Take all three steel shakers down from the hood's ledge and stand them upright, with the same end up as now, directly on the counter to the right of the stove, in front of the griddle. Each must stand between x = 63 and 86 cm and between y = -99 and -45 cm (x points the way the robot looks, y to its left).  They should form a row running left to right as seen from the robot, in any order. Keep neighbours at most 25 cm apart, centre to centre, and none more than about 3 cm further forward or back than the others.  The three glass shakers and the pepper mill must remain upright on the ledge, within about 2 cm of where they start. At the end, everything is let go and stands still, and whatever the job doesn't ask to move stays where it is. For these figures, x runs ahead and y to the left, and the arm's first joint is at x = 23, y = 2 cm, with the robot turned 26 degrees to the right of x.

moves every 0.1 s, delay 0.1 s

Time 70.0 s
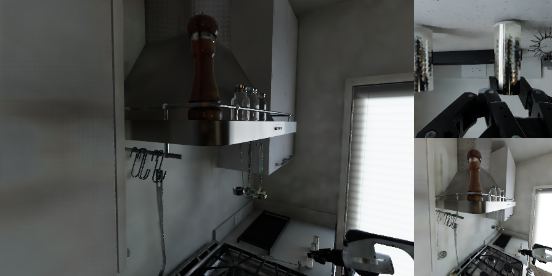C505 R644680511436534569426497433031e730617379

R515503510502501497490
R514503510502501497490
R514503510502500497490
R512503508
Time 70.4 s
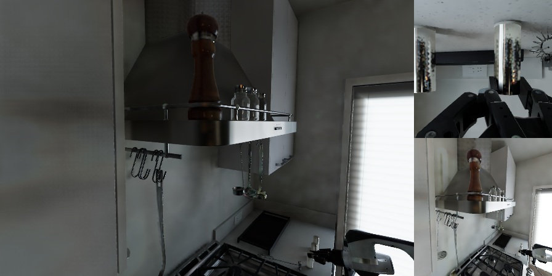C505 R645681512437534569426498433031e730617379

R508502505
R503502502
hold
hold
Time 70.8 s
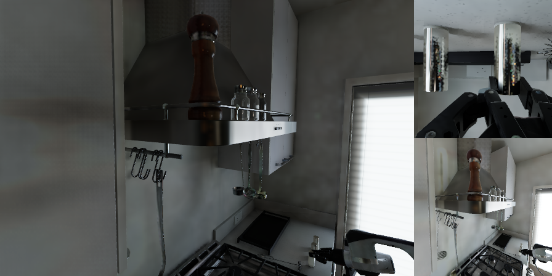C505 R648681514438534570425500434031e729617380

hold
hold
hold
hold
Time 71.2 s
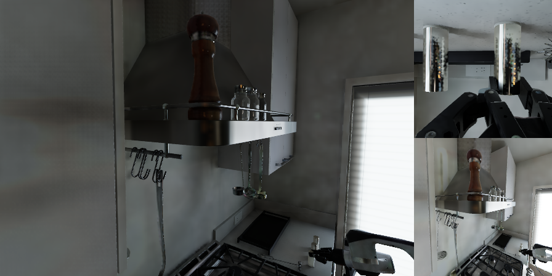C505 R647681514437534570426500433031e729617380

hold
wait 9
R500501499500501500522
R500501499500501500522
R500501499500501500522
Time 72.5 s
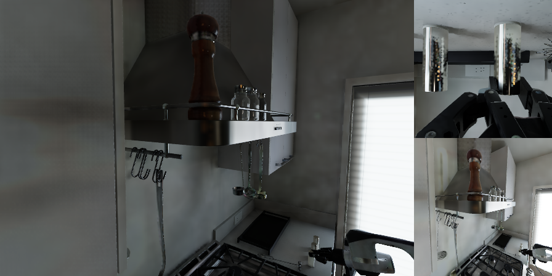C505 R647682514437534569426500433035e729617380

R500497501500501500513
R500492503
R500491503
R500491503
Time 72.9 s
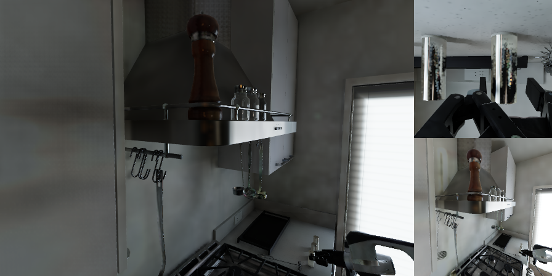C505 R647684513437535569426500433052e729617380

R500493503
R501495502
hold
hold
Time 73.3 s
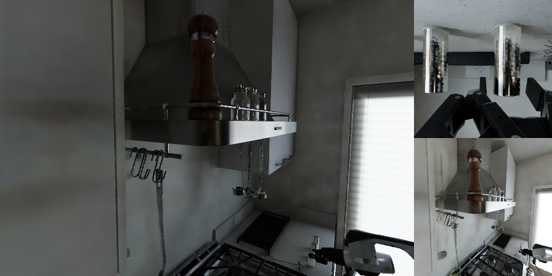C505 R648681514437535570426500433052e729617380

hold
R505495492
R510489486
R518481477
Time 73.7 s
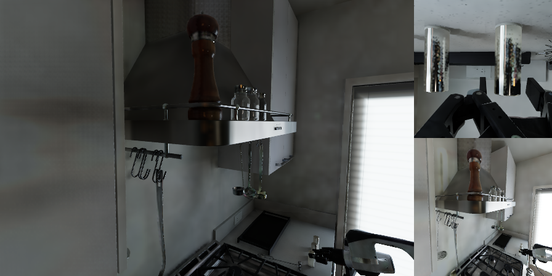C505 R648681514438535570425501433052e730616379

R525474469
R529471464
R528471461
R521476465
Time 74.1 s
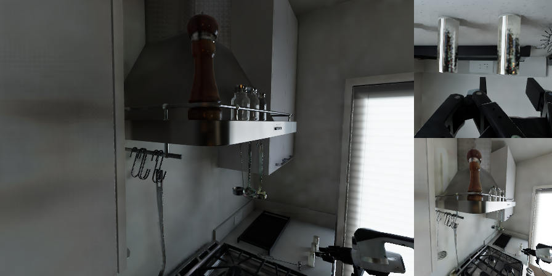C505 R655675509439534572424502435052e734612372

R514481470498497502500
R505488479498497503500
R500494487498497503500
R497497492498498503500
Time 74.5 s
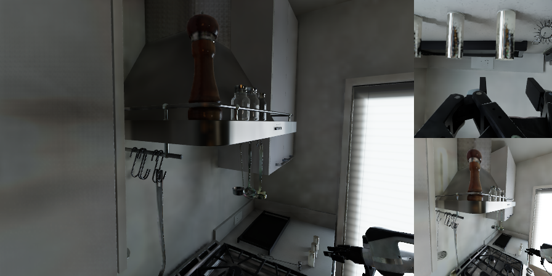C505 R661670502439535572424503435052e738607364

R497498495499498503500
R498498496499498503500
R499498496499498503500
R500498497
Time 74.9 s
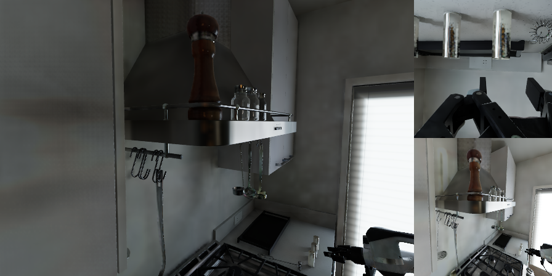C505 R660670501438535571425501434052e738606364

R501497498
R502498499
hold
hold
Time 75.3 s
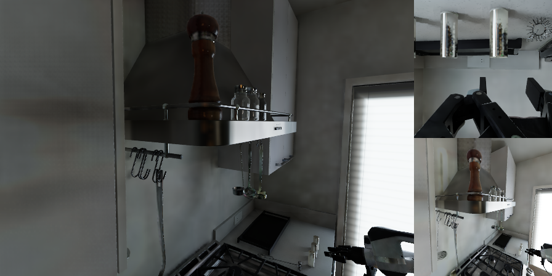C505 R660669500437534570426499433052e738605363

hold
hold
hold
hold
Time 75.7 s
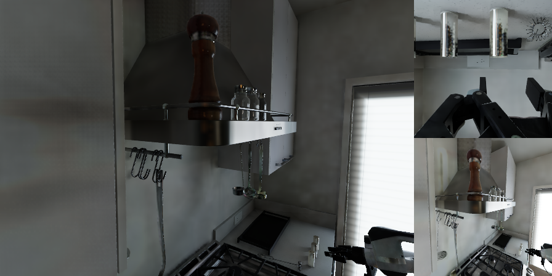C505 R660669500437534570426499433052e738605363

hold
hold
hold
hold
